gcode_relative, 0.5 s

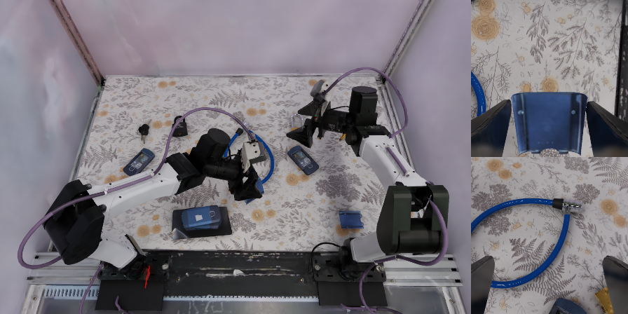R 368 -161 217, 42 87 -26, 90 -43 2, 85. L 193 -47 167, 4 -88 -47, -97 -14 18, 58. Camera -176 -5 950, 50 2 -86, 1 -100 -2

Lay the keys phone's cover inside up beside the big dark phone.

T1 G91 G1 X1.1 Y-1.5 Z-1.3 A-0.4 B0.6 C0.0 S84.5
T2 G91 G1 X-32.0 Y-20.9 Z-58.9 A32.8 B-2.0 C-12.4 S17.0
